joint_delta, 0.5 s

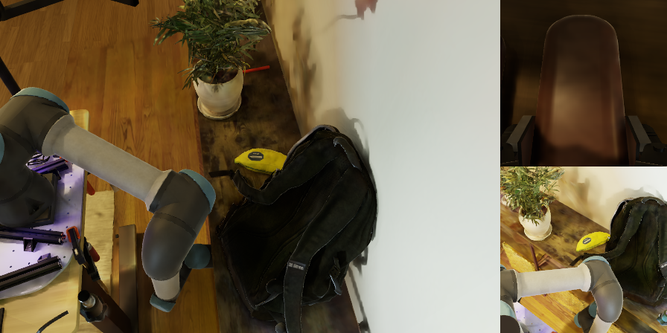R joints -214 20 79 -230 -60 -29, 604 -90 24, 76 11 -65, 13 -99 -1, 46. Camera 469 -583 1333, 11 56 -82, 98 -20 0

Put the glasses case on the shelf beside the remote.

R500500500500499500515
